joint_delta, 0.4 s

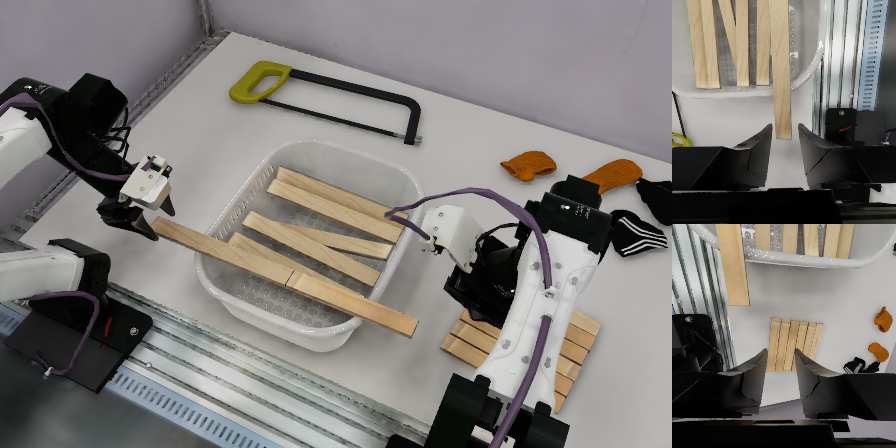R joints -1 62 61 -77 -31 -91, 195 -250 180, 17 53 -83, 98 1 20, 38. L joints 1 45 48 -81 42 92, 125 221 163, 15 -66 -74, -98 0 -20, 41. Camera -300 -279 904, 56 28 -78, 44 -90 0

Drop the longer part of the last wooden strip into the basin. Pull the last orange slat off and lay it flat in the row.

R951521517645625985506 L499509501507497496501
